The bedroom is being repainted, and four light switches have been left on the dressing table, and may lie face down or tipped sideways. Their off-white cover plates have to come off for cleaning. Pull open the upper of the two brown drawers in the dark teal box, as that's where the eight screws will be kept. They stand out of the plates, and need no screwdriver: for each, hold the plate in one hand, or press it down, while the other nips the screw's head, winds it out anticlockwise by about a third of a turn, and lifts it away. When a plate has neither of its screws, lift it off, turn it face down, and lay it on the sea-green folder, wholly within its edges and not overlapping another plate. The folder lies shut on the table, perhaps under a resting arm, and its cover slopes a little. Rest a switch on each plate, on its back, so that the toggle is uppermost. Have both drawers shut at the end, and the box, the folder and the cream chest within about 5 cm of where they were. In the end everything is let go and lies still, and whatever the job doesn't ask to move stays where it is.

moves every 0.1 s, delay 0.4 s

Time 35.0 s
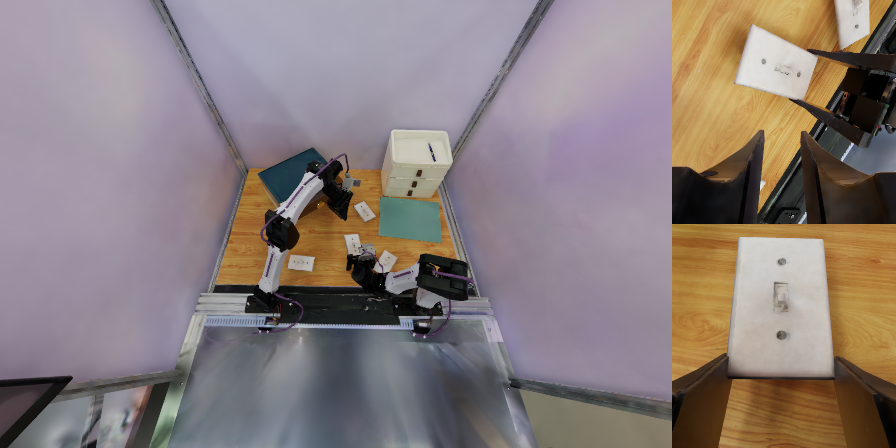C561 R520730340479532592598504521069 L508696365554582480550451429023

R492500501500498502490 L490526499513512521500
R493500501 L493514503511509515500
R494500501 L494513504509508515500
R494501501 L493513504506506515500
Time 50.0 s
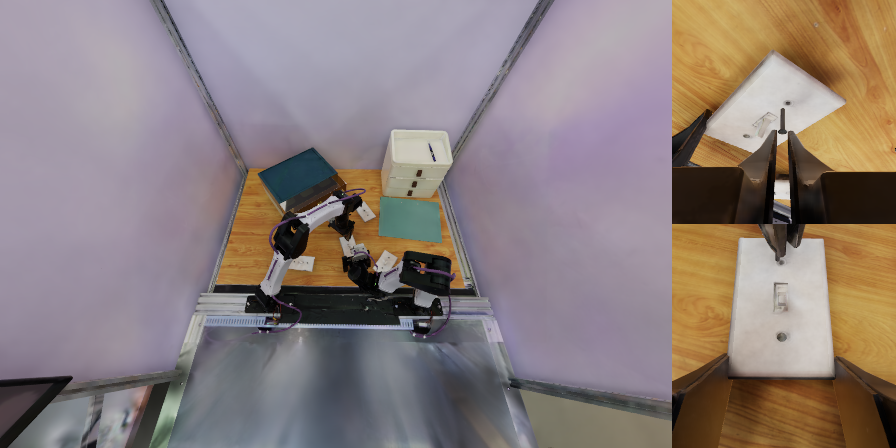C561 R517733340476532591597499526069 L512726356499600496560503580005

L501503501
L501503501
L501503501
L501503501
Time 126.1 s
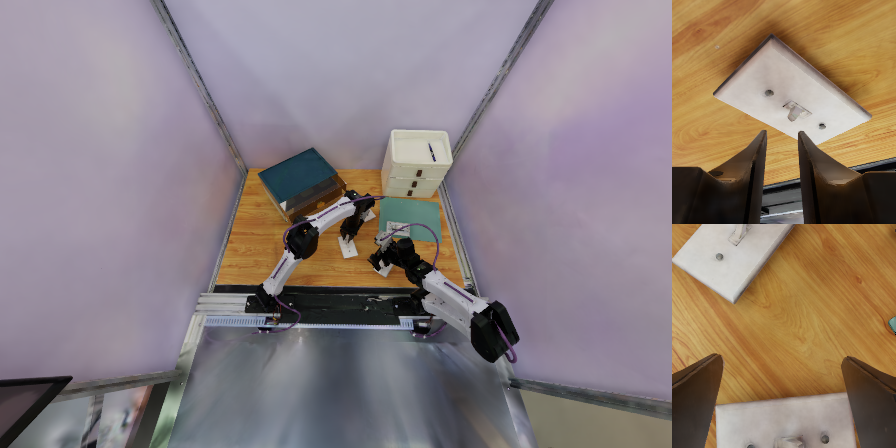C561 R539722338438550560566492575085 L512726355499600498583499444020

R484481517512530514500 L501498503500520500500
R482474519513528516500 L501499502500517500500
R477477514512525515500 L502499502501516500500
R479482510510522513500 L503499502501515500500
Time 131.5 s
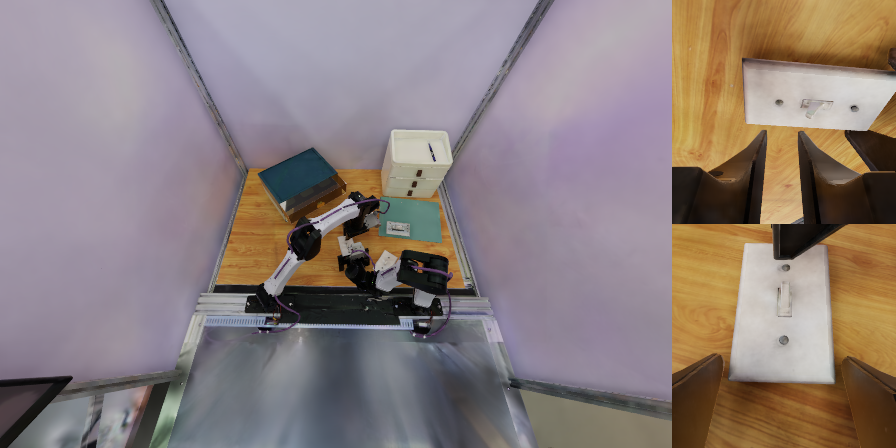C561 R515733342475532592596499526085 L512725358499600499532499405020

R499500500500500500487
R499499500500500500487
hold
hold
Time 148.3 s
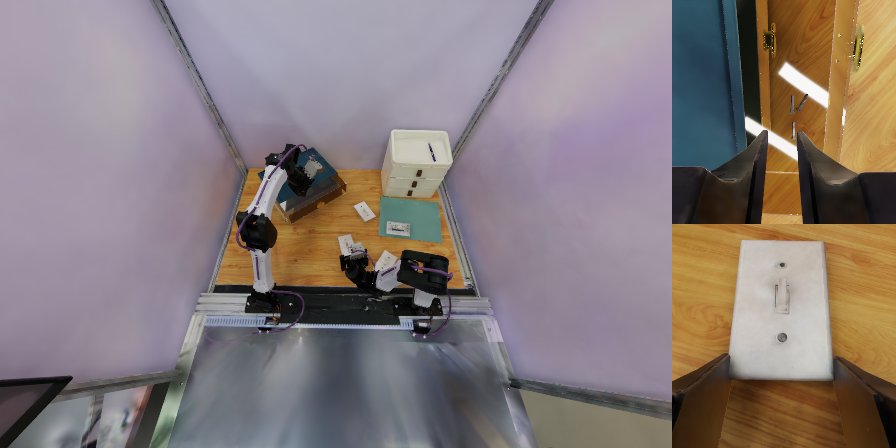C561 R515733342475532591596499526069 L464688397535589530557505418018

L501483491506501503500
L503477492512500502500
L512475486510500502500
L522473484508500503500
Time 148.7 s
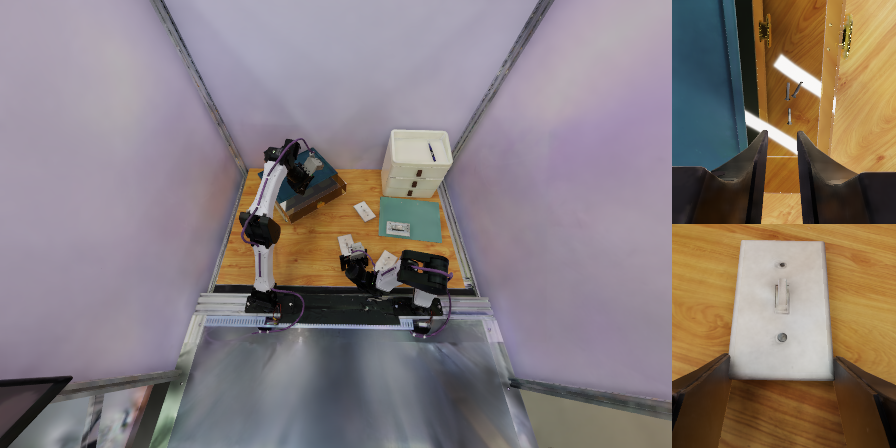C561 R515733342475532591596499526069 L463688396534591525556502417018

L528479488505500503500
L530497483498499505500
L527510477492497507500
L523515476490496508500
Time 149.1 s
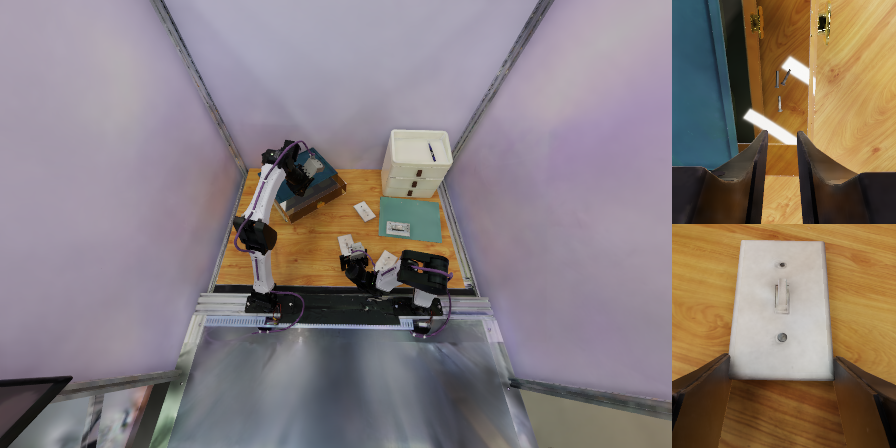C561 R515733342475532591596499526069 L466680389534589531554509416018

L524522475489497510500
L523529476488496511500
L521534478488496511500
L520541478487496513500
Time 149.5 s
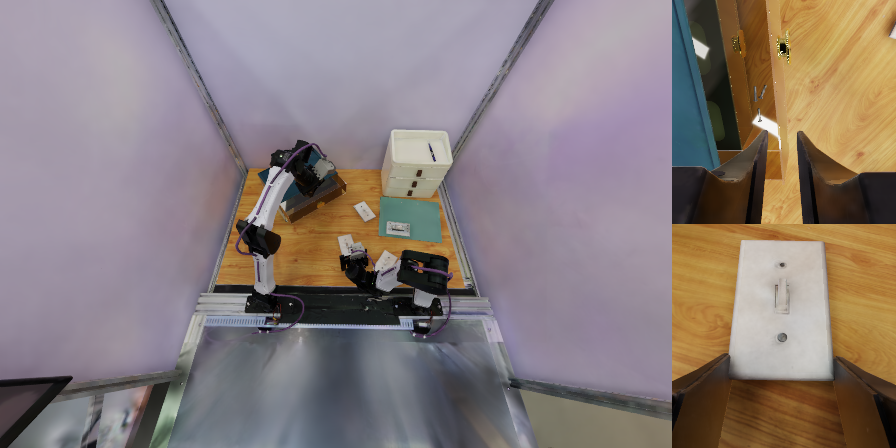C561 R515733342475532591596499526069 L477678383533590529550509414018

L519546477485496514500
L515542482487496514500
L515544481487497514500
L515545479488497514500
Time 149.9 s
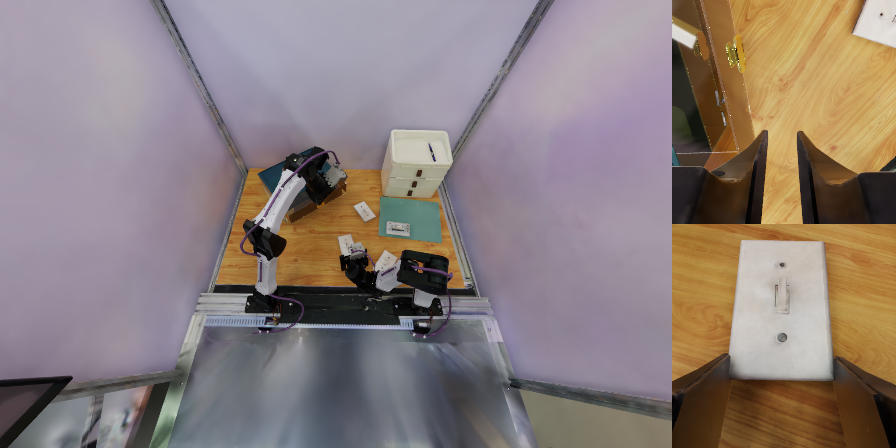C561 R515733342475532591596499526069 L485682375529593522549505413018

L515544478489497514500
L518546476491498514500
L519547477493498513500
L520548478495498512500
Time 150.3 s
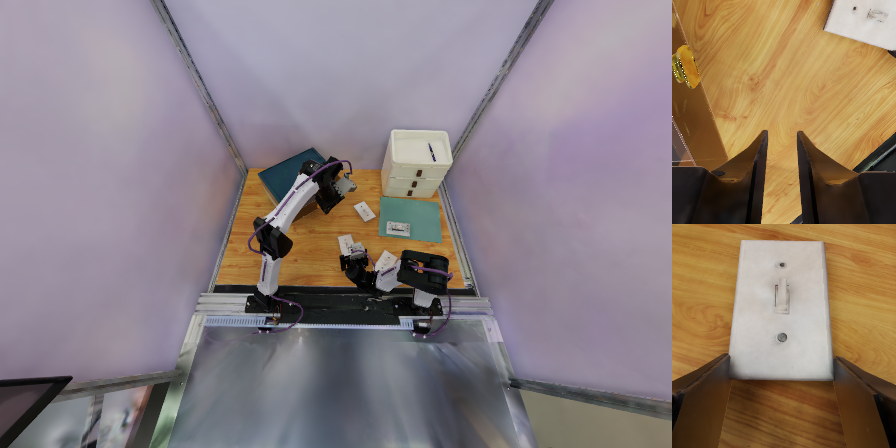C561 R515733342475532591596499526069 L491691369521597512548500412018

L515538488498497509500
L517537490499497508500
L518539489499497508500
L521545483498498510500
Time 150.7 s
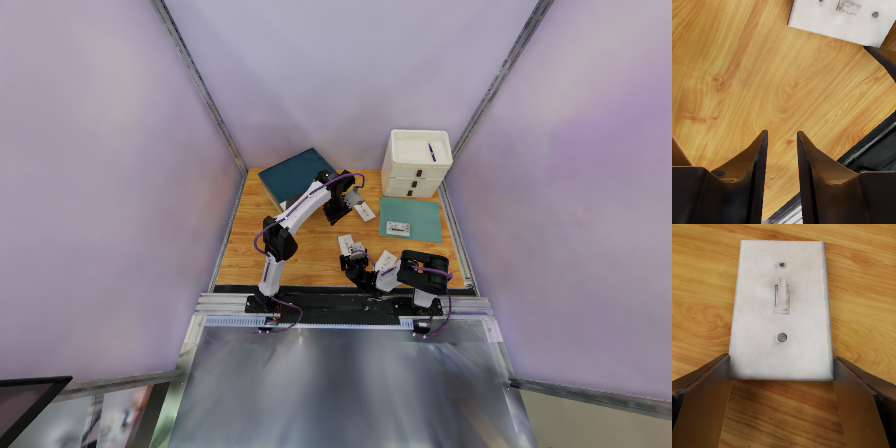C561 R515733342475532591596499526069 L497700359513599503546497411018

L517540486498498509500
L518541485498499509500
L515538488498498509500
L514538488498498509500
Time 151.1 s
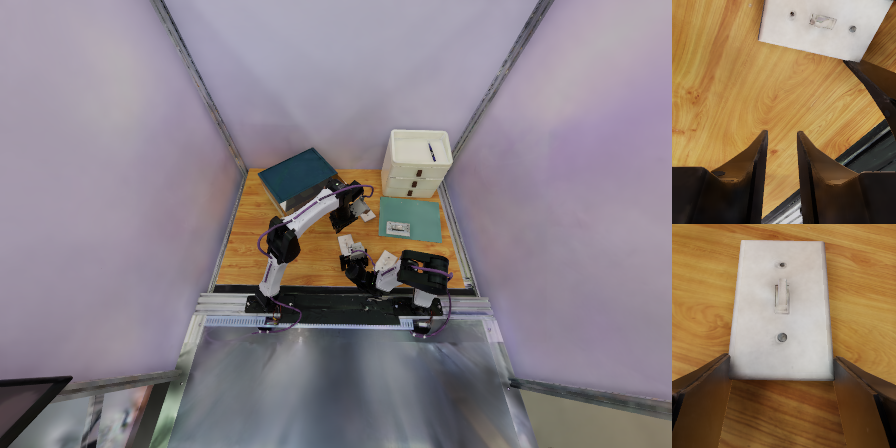C561 R515733342475532591596499526069 L502706355511599503546497411018

L512538488498498510500
L509533489499498509500
L506528491499498508500
L503526494500497507500
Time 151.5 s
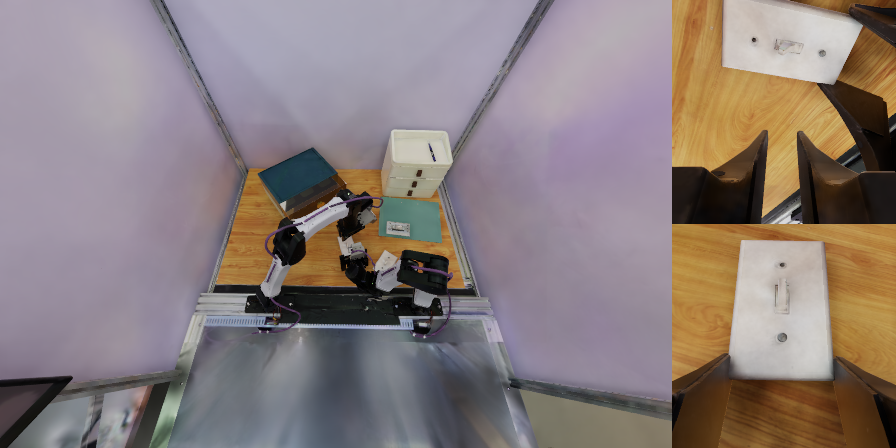C561 R515733342475532591596499526069 L509715350507600500544496410018

L502525496500497507500
L501526495500498508500
L502526495500499508500
L501526494499499508500
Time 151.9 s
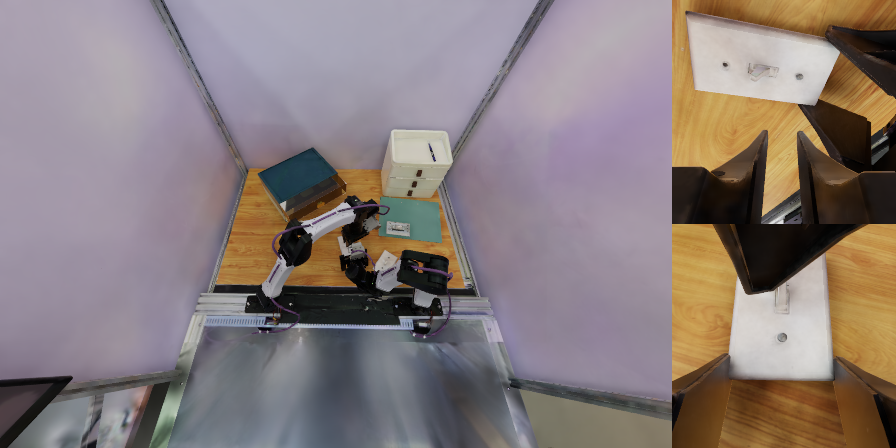C561 R515733342475532591596499526069 L513719346506600498544496410018

L502525492499499508500
L501524491498499508500
L500521492498499507500
L498519492498499507500
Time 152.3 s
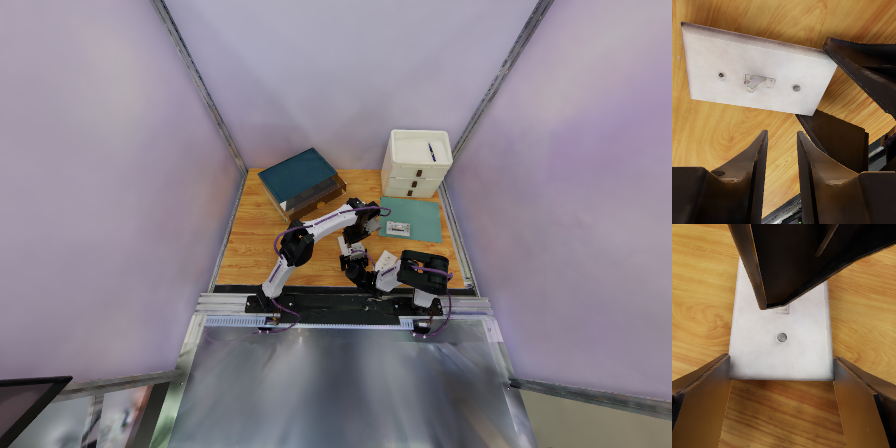C561 R515733342476532591596499526069 L514722346505600500545497411018

L498517493498499507500
L497516493498499507500
L497516494498499507500
L496514495499499506500
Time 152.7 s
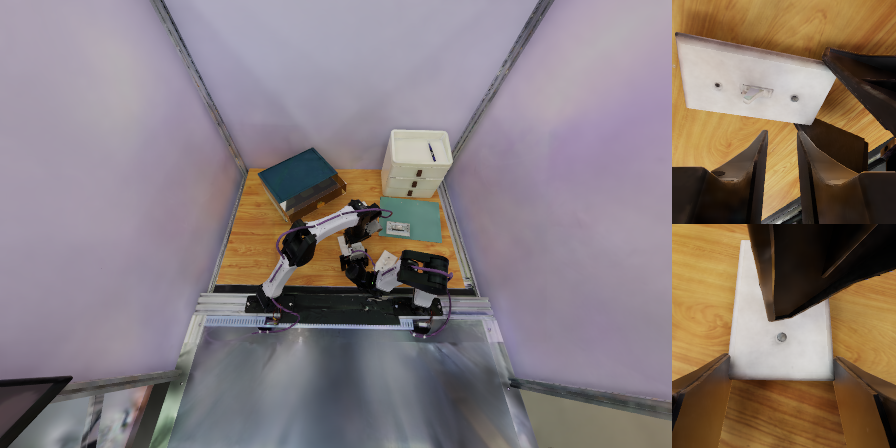C561 R515733342476532592596499526069 L515723346504600500545498411018

L496508498500499505500
L496501501
L496498502
L497498502
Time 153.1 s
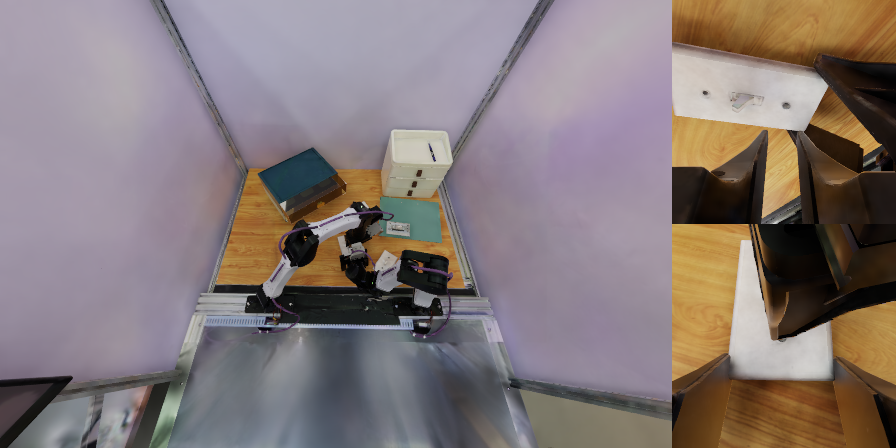C561 R515733342476532592596499526069 L516727344501600497545497411018

L499499502
L500499502
L501499502
L501499501
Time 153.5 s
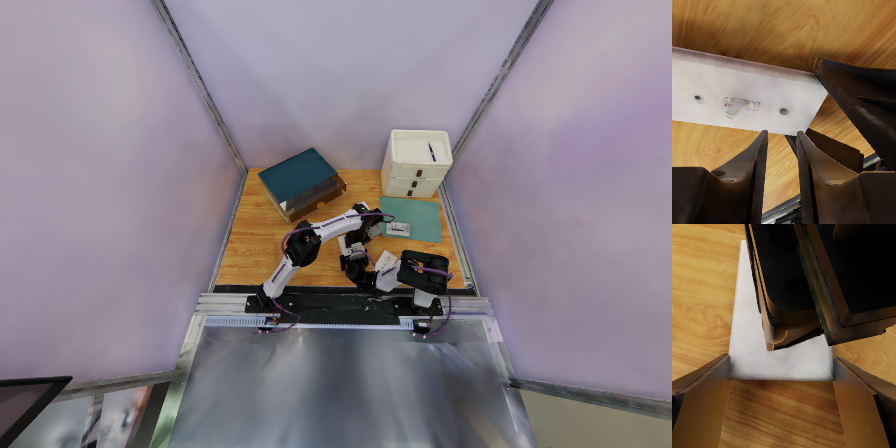C561 R515733342476532592596499526069 L515728344499600498546499411018

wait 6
L501503500
L501507500
L500508499
L500511499
L499513498
L498512498
L498511498
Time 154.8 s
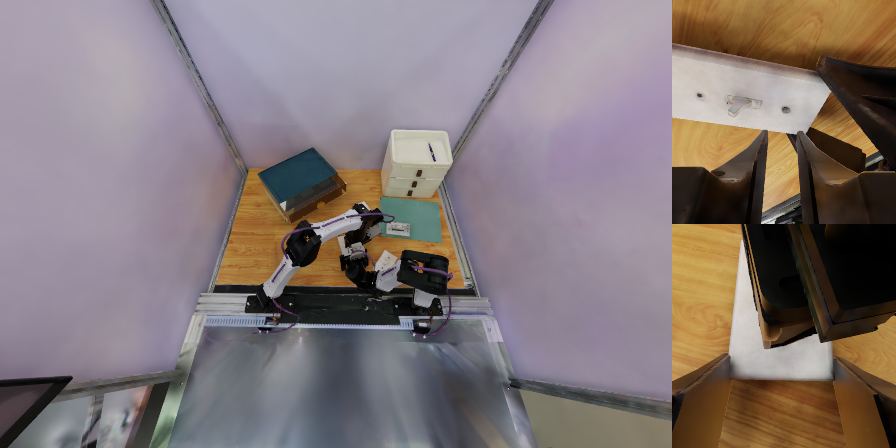C561 R515733342476532592596499526069 L515728344498600499546500411018

L498509498
L498508498
L498508498
L498507498
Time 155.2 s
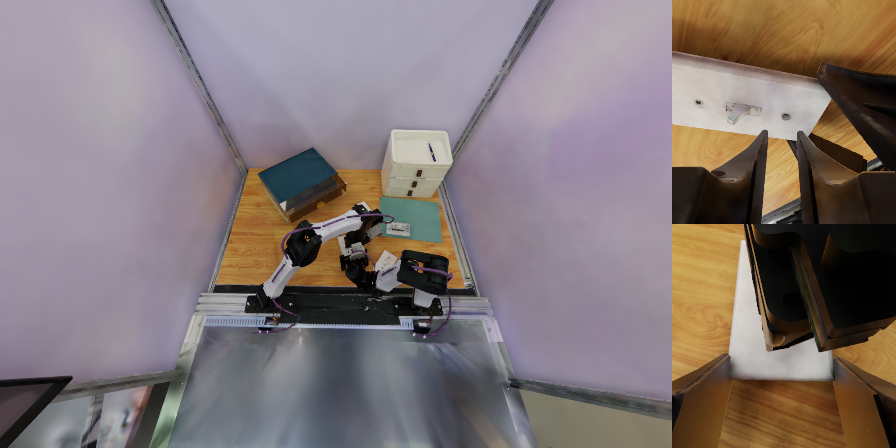C561 R515733342476532592596499526069 L515729344498600499546500411018

L498507498
L499506498
L500506499
L501506500
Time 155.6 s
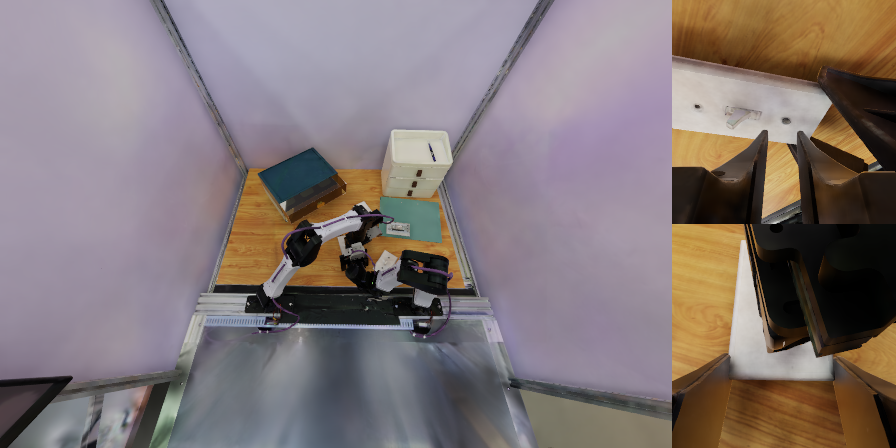C561 R515733342476532592596499526069 L515730344498600499546500411018

L501504500
L501503500
L501503500
L501503500
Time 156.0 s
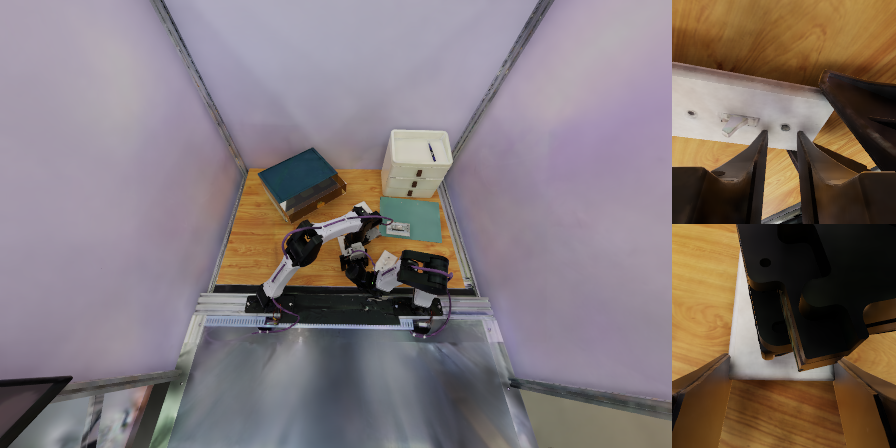C561 R515733342475532591596499526069 L514732343498600498546499411018

L501503500
L501503500
L501503500
L501503500
L501502500
L501503500
L501503500
L501502500
L501502500
L501502500500500499482
L501502500500500499482
L500503501500500500489
L500503501
L500503501
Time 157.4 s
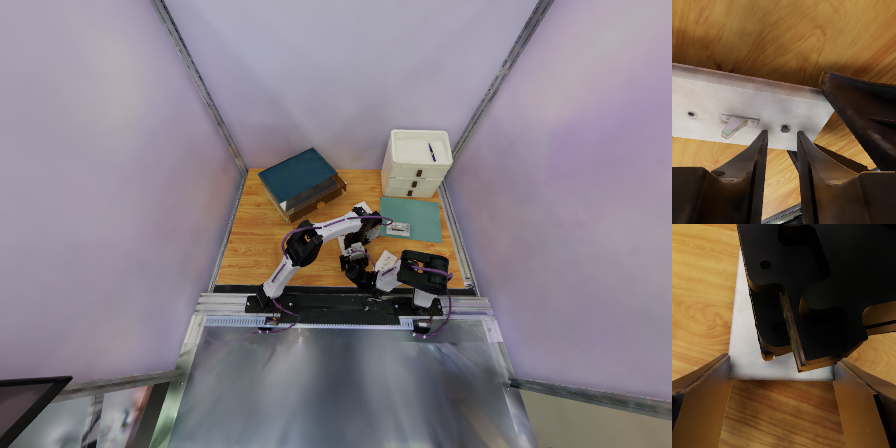C561 R515733342475532591596498526069 L514732343498600498546499411011

L500503501
L500503501500492500496
L500502501500484500496
L500502501500476500496
L500502501500471500496
L500502501500468500496
L499501501500467500496
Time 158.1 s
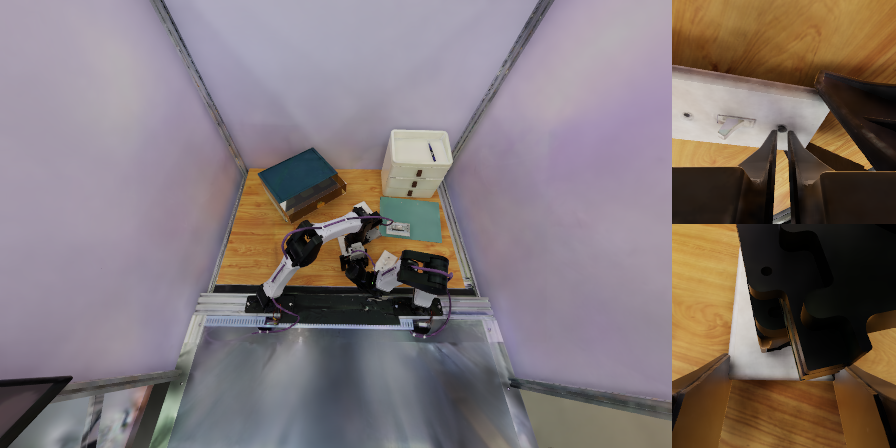C561 R515733342475532591596499526069 L514732343498600498547499412005

L499501501500466500496
L499501501500466500496
L499501501500466500496
L499501501499466500496
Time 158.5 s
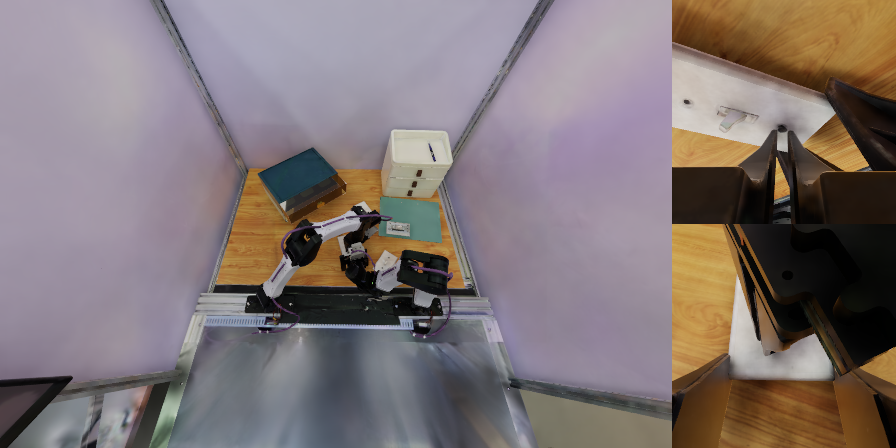C561 R515733342475532591596499526069 L514732343498600498568500427005

L499501501499466500496
L499501501499466500496
L498501501500467501496
L498501501500467501496
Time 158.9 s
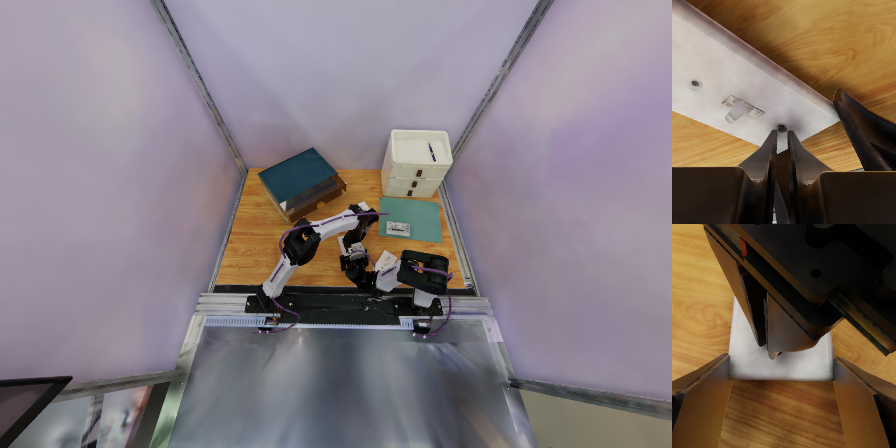C561 R515733342475532591596499526069 L514732343499600498584500446005

L498501501500467501496
L498501501500467501496
L498500501499467501496
L497500501499466502496
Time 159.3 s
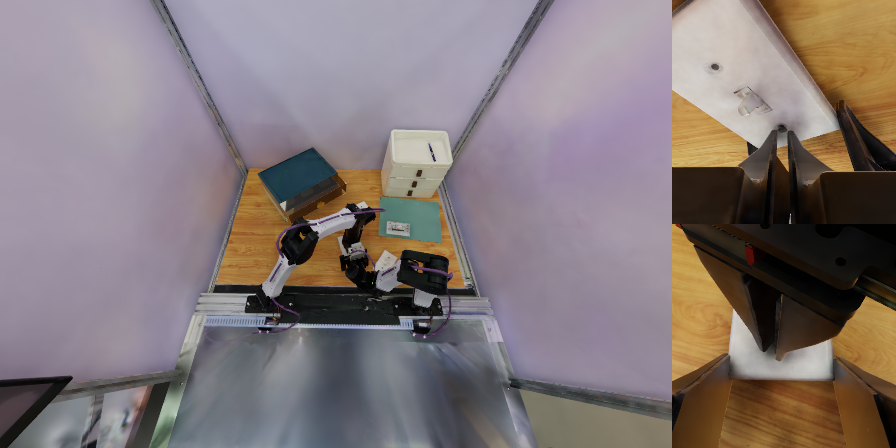C561 R515733342475532591596499526069 L514732343500600498596499473005

L497500501499466502496
L497500501499466502496
L497500501500466502496
L497501501500466502496
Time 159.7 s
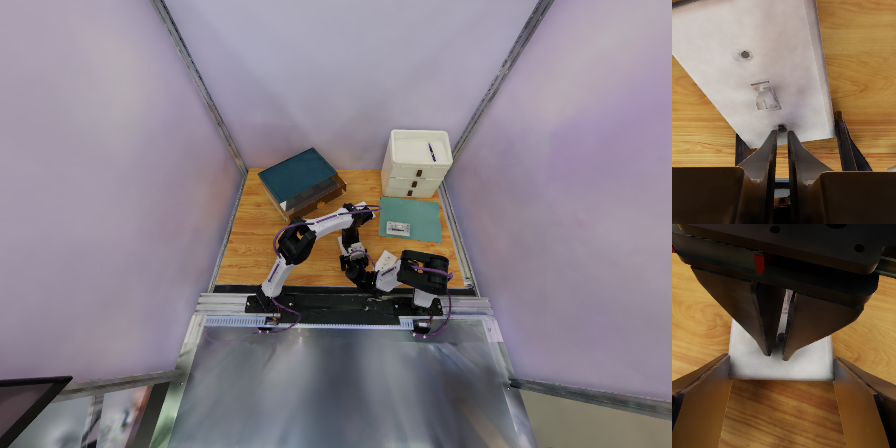C561 R515733342475532591596499526069 L515732343501600498600499501005

L496501500500466502496
L496501500499466502496
L496502500499466502496
L496502500499466502496
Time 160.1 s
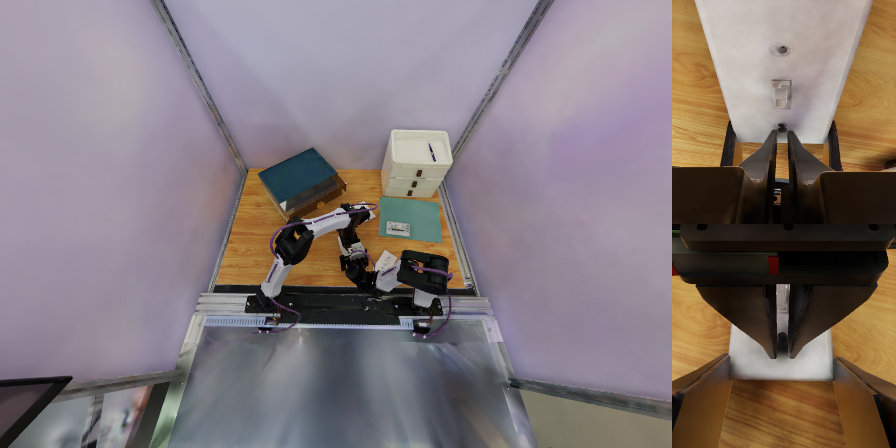C561 R515733342476532591596499526069 L515732343501600498596499529005

L496502500499466502496
L496503500498466503496
L496503500498466503496
L495503499498466503496
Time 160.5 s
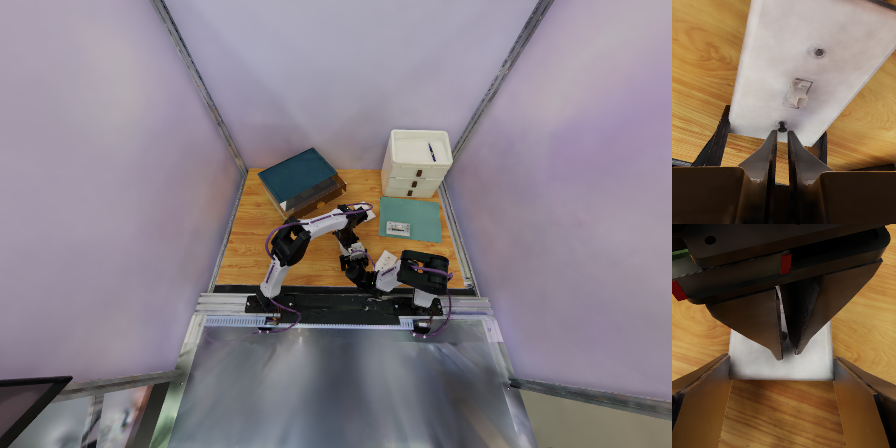C561 R515733342476532591596498526069 L515732343502600499581499558005

L495501499499474503496
L495499500499483503496
L495496500499490503496
L494492500500494503496
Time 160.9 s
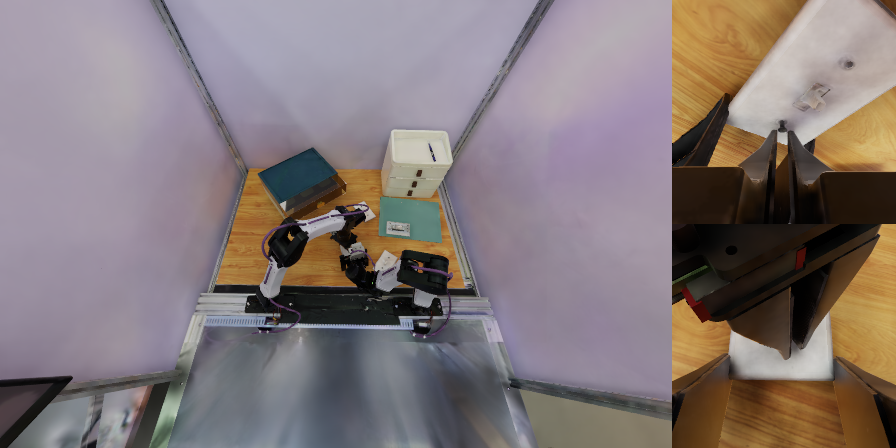C561 R515733342476532592596498526069 L515731343503600499564499577005

L495487500500496503496
L495483500500497503496
L495475501500497503496
L495468501500498502496
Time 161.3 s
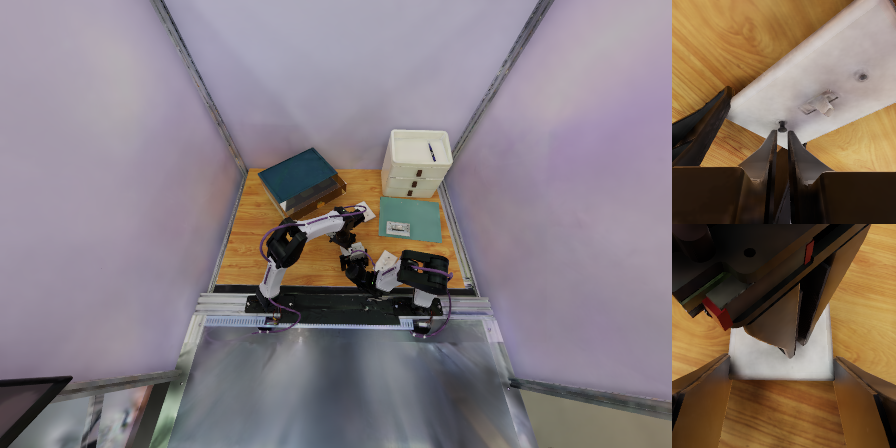C561 R515733342476532592597498526069 L515731343503600498551500586005

L496470501
L496475500
L496479500
L496481500
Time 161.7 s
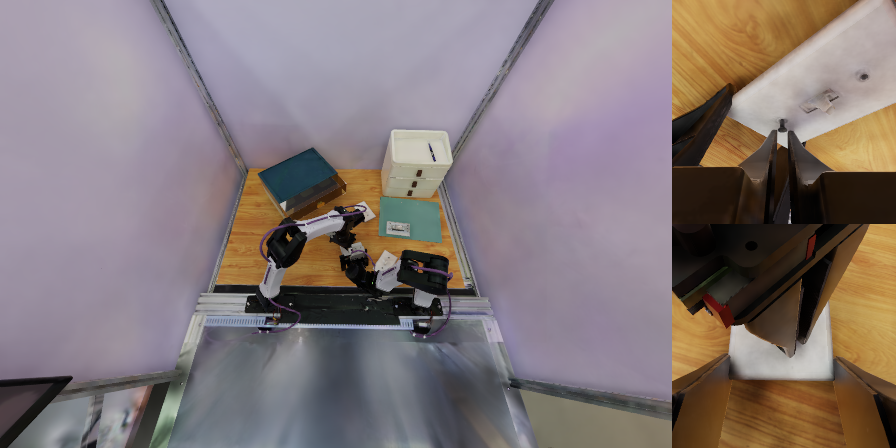C561 R515733342476532592597499526069 L515730344502600498549501587005

L497481500
L497481500
L497483500
L496487500
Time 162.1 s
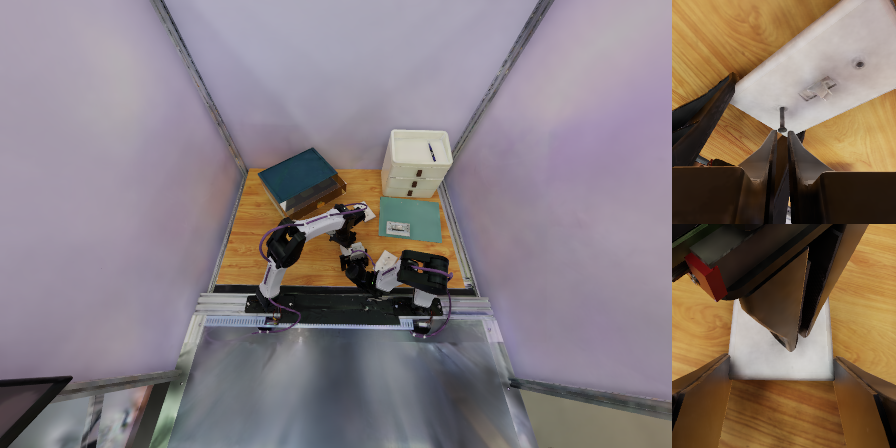C561 R515733342476532592597498526069 L515728343502600497549502587005

L496491499
L497493499
L500496500
L501499501
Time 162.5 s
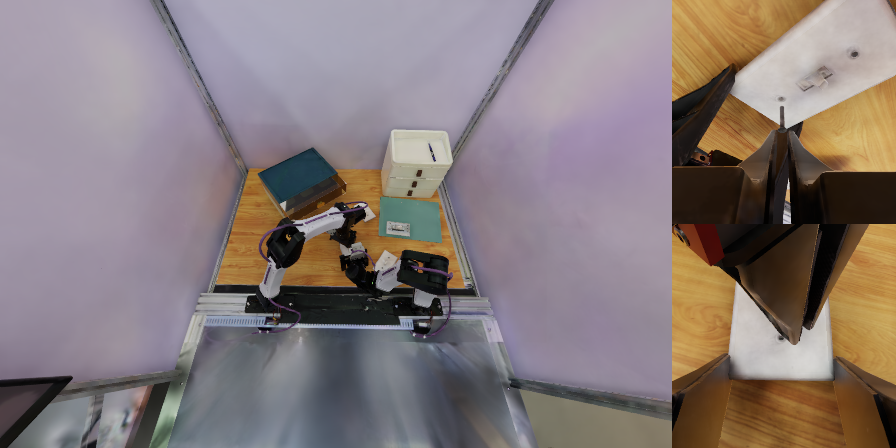C561 R515733342476532592597499526069 L515725344501600497549502587005

hold
L501502501
L501502501
L501501501
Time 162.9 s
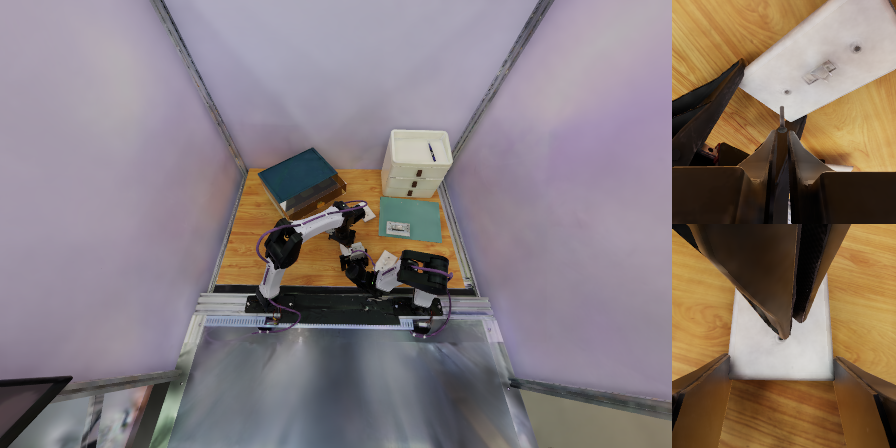C561 R515733342476532592597499526069 L514723343501600498549501587005

L501501501
L501502501
L501501501
L501501501
hold
L501493500502505500496
L501485500503510501496
L495473505505517501496
L487466508506524501496
L475466510506528503496
L466467512506531503496
L461467517506531503496
L459469519507532503496
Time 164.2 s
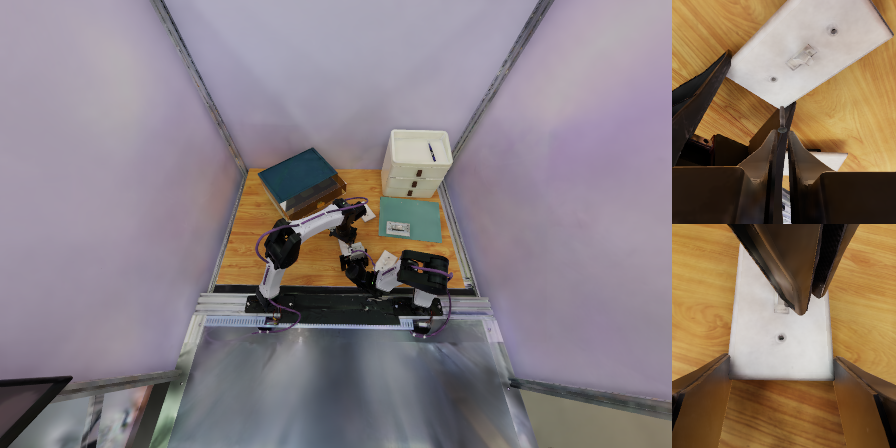C561 R515733342476532592596499526069 L515718346503600503557496582005

L461471518507533503496
L462473517507534503496
L463472518507534503496
L463472519507534503496
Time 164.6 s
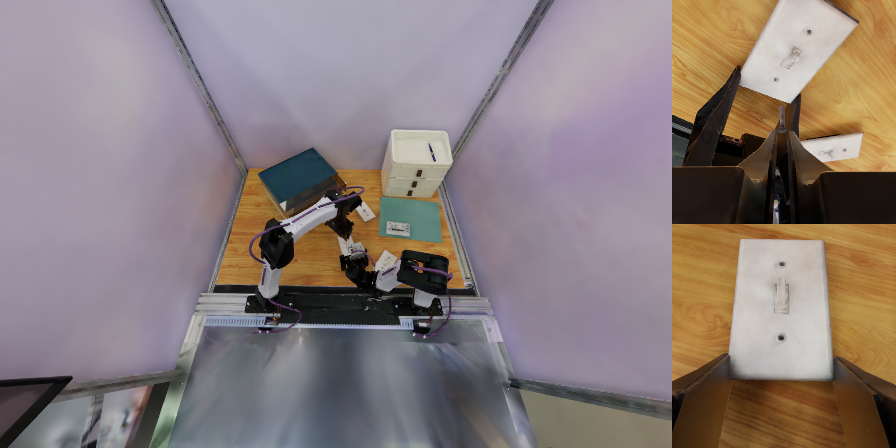C561 R515733342476532592596499526069 L508709350504600508574492567005

L463471520508535503496
L463472519508535502496
L464472518508535502496
L465471518507535501496
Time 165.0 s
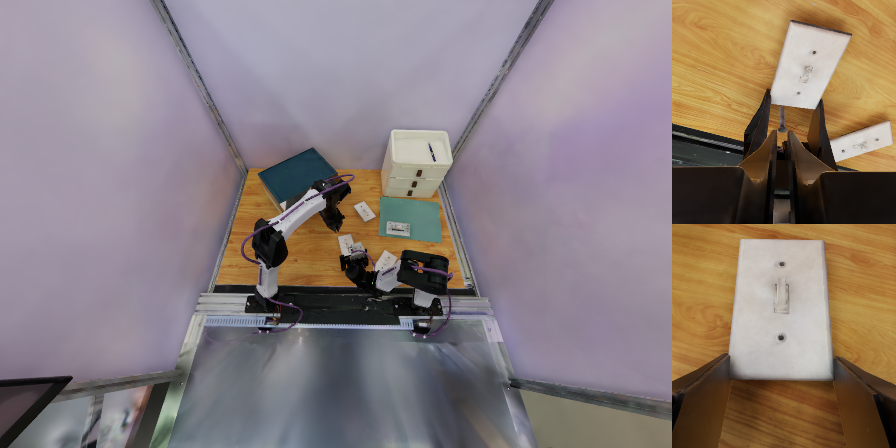C561 R515733342476532592596499526069 L498702356505599513589489544005

L467471517507535501496
L468472517506535500496
L469475516505535500496
L469478517505536500496
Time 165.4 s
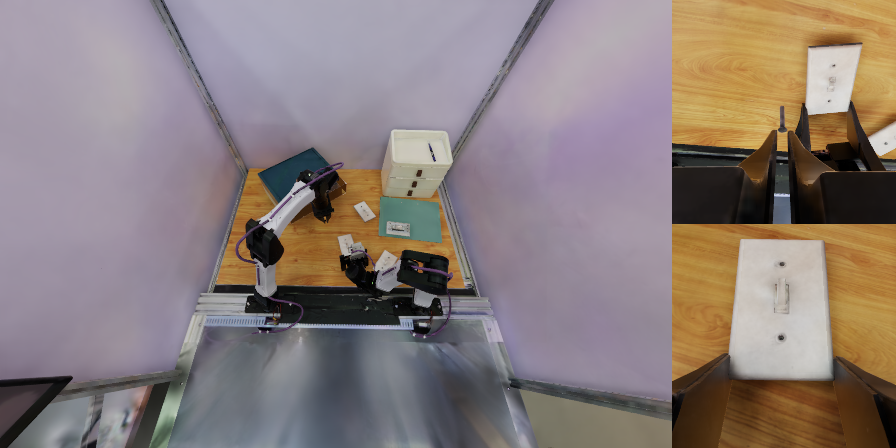C561 R515733342476532592596499526069 L487694364508598519598489517005

L469483518504536501496
L470490519503536501496
L472497520504535501496
L474500520505534500496
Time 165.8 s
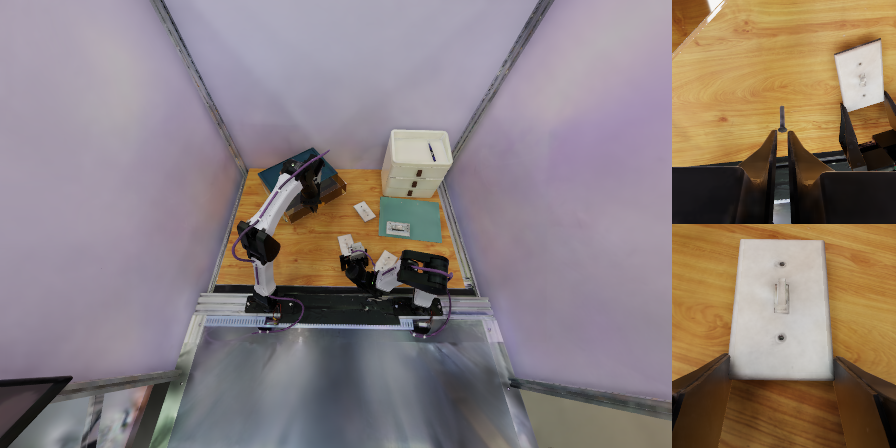C561 R515733342476532592596499526069 L476684371513596525599490488005

L474503520507534500496
L475504524509535499496
L478515524505535499496
L482525524502535499496
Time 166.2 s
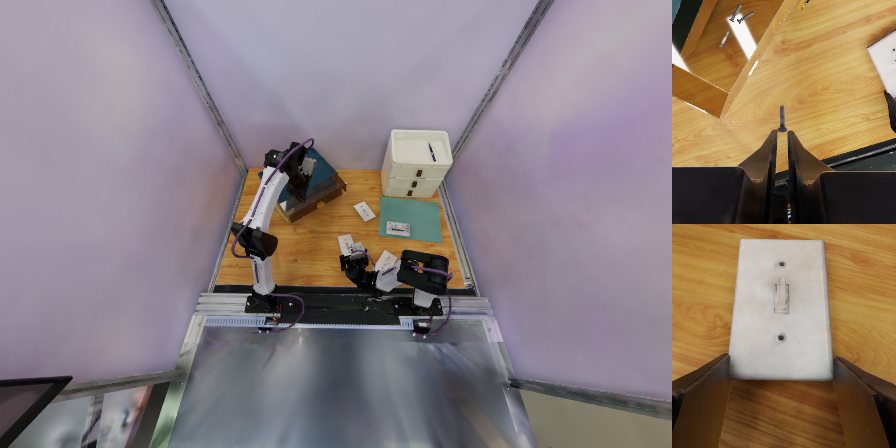C561 R515733342476532592596499526069 L464678378519594528591494458005

L491539521501532499496
L498550517501530498496
L503542511502522497496
L506537511505515495496
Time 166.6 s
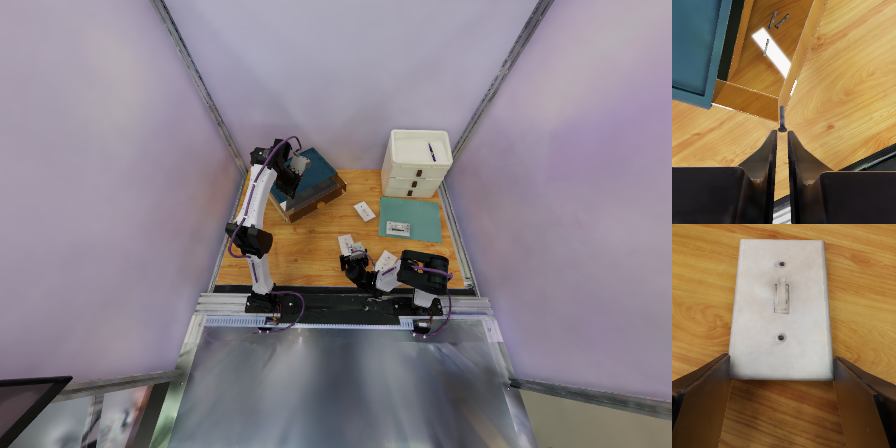C561 R515733342476532592596499526069 L453678382524593528577499436005

L507525513509509494496
L508519511508506494496
L507519511507505494496
L507518511506504494496
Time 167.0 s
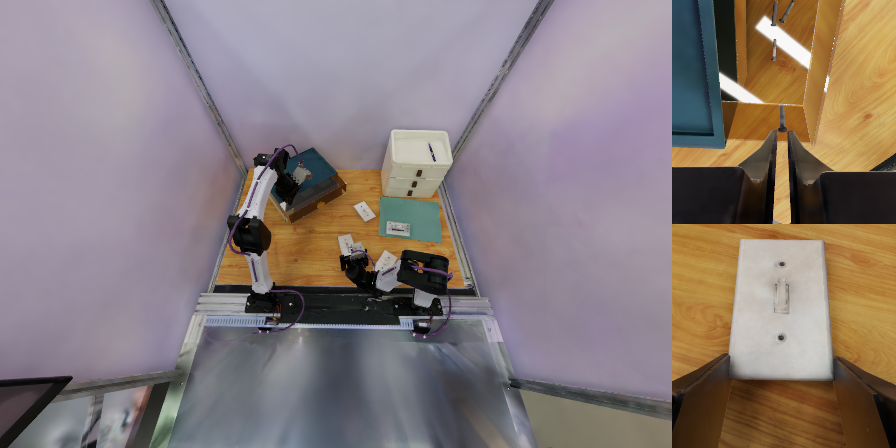C561 R515733342476532592596499526069 L451694384526595516562496421005

L507520507505503494496
L506512506504503494496
L506508507505502494496
L506506507505502494496
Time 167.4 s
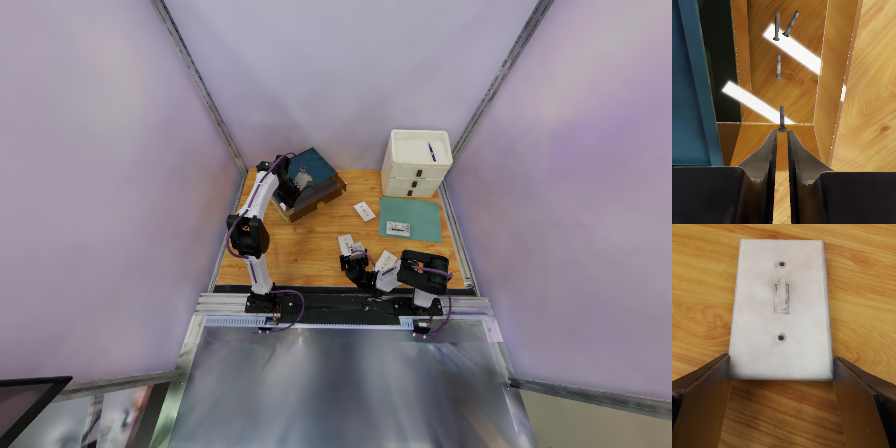C561 R515733342476532592596499526069 L451702385527595518559498419005

L506509504504502494496
L506509503503502495496
L506506503503502495496
L506504504503502495496
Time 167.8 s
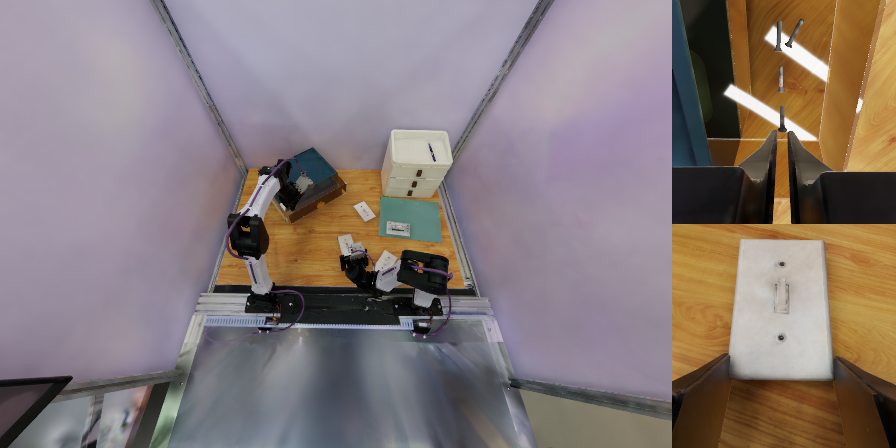C561 R515733342476532592596499526069 L451706386527594519559499419005

L506506503502502495496
L506506502502502495496
L505505501502502495496
L505503500501502495496
